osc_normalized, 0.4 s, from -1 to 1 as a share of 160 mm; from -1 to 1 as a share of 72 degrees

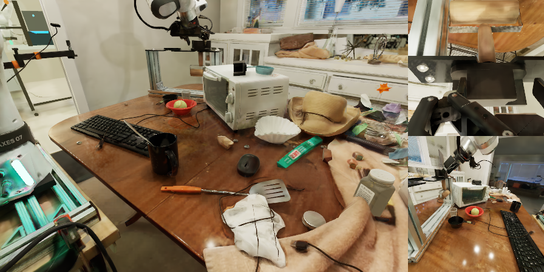R 821 129 297, 62 30 -72, -42 91 2, 78. Camera 15 -639 366, 65 59 -47, 67 -75 -2

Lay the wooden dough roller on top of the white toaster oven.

[0.006, 0.002, -0.003, 0.001, 0.001, -0.001, 0.25]
